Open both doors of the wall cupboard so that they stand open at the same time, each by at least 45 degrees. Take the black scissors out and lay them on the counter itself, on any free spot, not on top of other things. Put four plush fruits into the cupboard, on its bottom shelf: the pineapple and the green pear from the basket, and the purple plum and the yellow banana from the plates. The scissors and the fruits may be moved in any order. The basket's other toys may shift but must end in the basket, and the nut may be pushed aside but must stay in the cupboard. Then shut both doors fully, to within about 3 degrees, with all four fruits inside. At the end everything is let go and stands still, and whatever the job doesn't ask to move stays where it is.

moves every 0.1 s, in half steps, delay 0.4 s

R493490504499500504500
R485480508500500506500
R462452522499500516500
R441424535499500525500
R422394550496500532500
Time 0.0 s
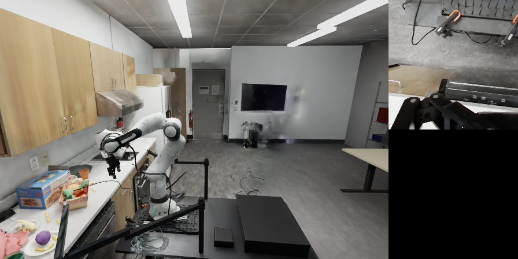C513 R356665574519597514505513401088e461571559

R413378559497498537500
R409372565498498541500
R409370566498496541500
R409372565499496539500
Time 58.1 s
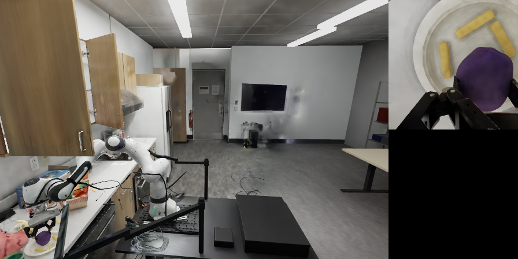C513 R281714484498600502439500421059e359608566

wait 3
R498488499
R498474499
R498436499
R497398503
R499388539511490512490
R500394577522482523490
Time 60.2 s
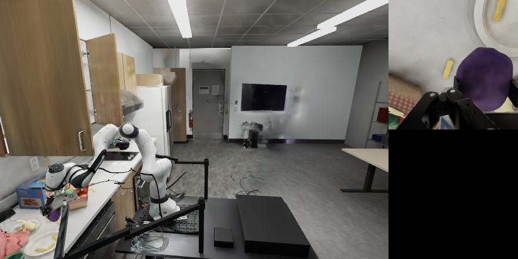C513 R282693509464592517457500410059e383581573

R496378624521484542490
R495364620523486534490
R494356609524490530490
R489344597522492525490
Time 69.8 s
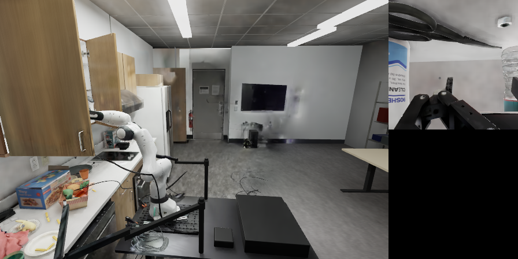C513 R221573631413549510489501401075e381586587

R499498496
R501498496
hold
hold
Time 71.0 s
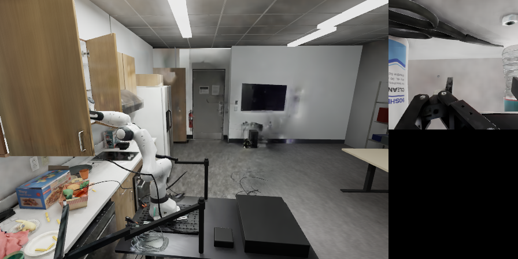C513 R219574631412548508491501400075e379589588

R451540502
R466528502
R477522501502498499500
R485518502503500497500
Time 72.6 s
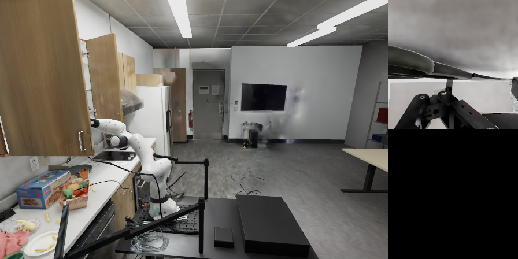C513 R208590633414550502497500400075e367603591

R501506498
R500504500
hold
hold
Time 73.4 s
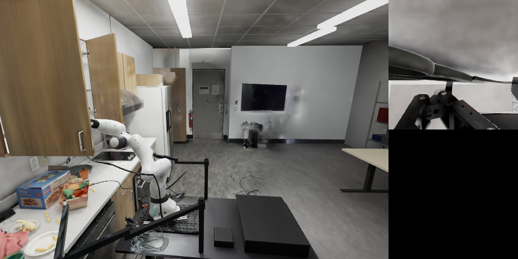C513 R208591633415552503497501400075e366605591

hold
R504500499500500500460
R509498498500500500460
R513498500500500500460
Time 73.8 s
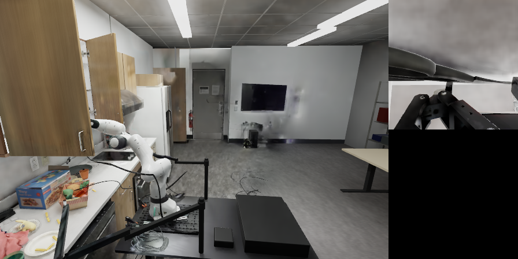C513 R208591633415552503496501400075e365605591

R517496499500500500460
R519496499500500500460
R522494496500500500460
R520496496500500500469
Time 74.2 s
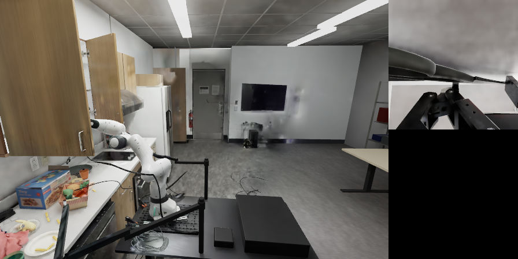C513 R208591633415552503496501400052e366605591

R517498493498498499478
R513500491498498501481
R511498491498498501481
R509498490498498501481
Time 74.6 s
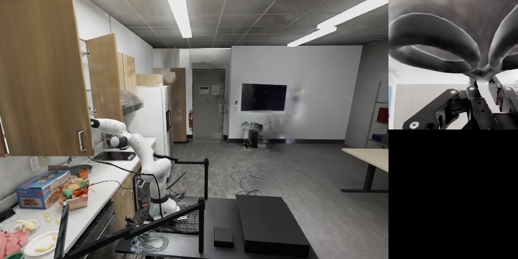C513 R209590634415552504496501400021e367603591

R509498490
R509504490
R505518489
R500532487
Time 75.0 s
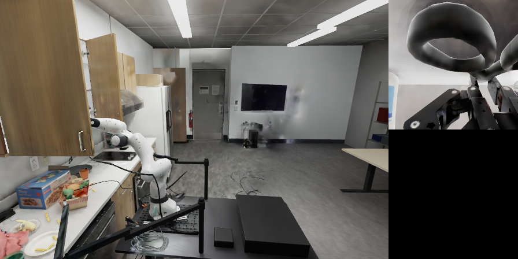C513 R210589634415552505495502400020e369601591

R495538490
R492532493
R494520498
R496506501
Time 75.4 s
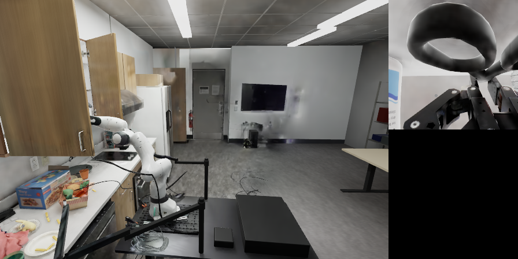C513 R212586634414551504495500400020e371598591

R497498503
hold
hold
hold
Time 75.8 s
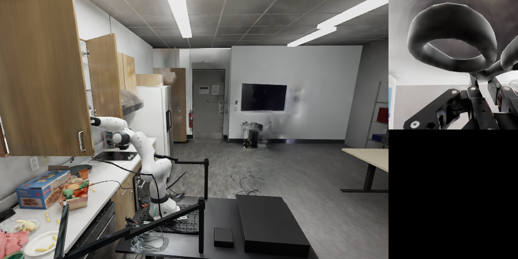C513 R211590633415553504496500400020e371598591

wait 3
R504486501
R509476498
R536452498499502502490
R559432499499504504490
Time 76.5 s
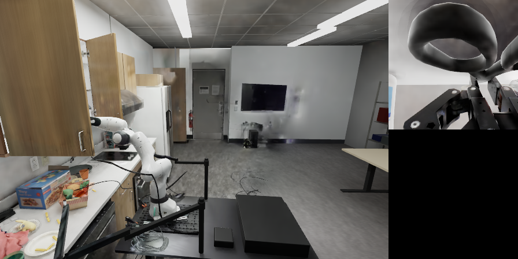C513 R211590633415552504496501400020e371598591

R586438505500508500490
R606454507502512494490
R617476506501516490490
R596498500501514490490
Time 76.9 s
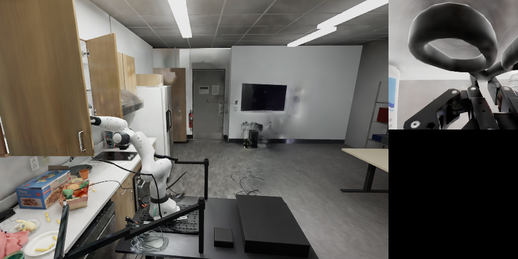C513 R212586634414551504496500400020e372597591

R600510501499518489490
R605514505497522489490
R614514510497524491490
R600512509496522493490
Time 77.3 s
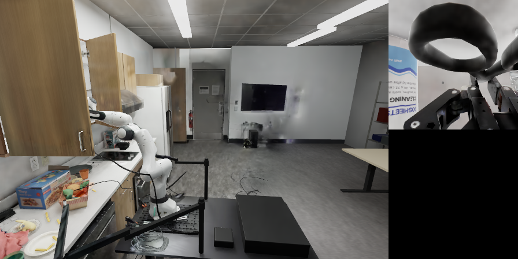C513 R225575636414551507492501400020e383586590

R605512511496522493490
R611512513497524491490
R620512518497528491490
R602512516496524493490
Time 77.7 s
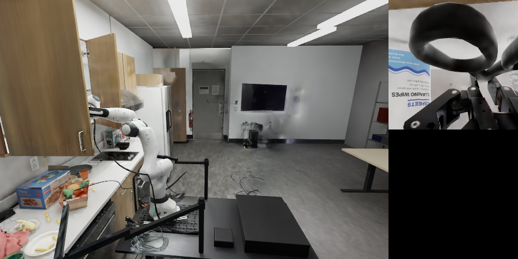C513 R235574638416553512486501401020e393578586

R607518518496524493490
R613524522496526493490
R622528526497528491490
R602526521496524493490
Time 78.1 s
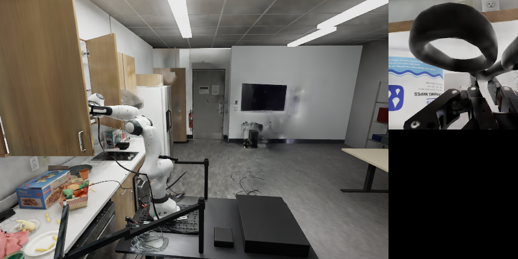C513 R245573639419556517480501402020e401573581

R602538522496524493490
R601552524494526494490
R608564531494528492490
R589552525495524494490
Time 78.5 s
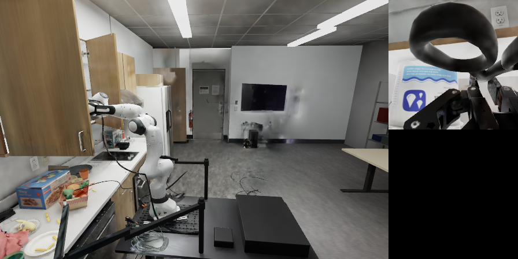C513 R258574643423559524472502404020e409569575

R575562527497522497490
R562574529496520499490
R559592534496520499490
R550576530498518499490
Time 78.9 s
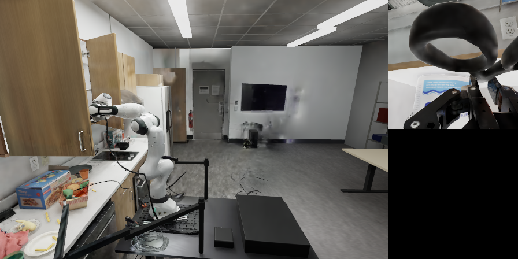C513 R266579646427562528466502406020e414567571

R539578529498516501490
R530580526499514502490
R523590528499512502490
R520574523498512501490
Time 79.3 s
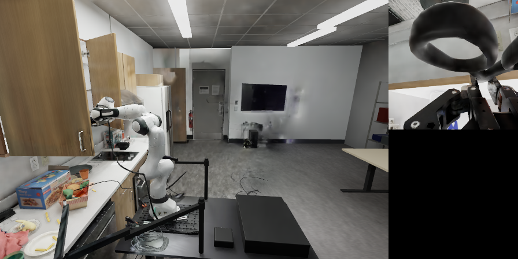C513 R272590651430564532460502408020e417566569

R515578526498510501490
R510582528499510502490
R507592531499510502490
R508576528499510502490
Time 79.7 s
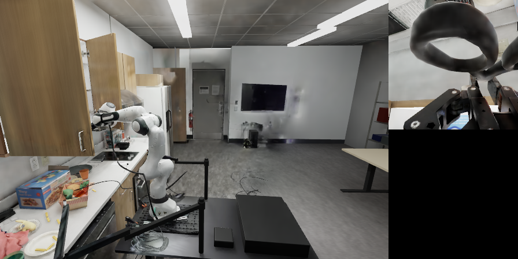C513 R273601653431565533458502409020e417566570

R506578527501508502490
R508580528501508502490
R508590530502508501490
R510574524502508501490
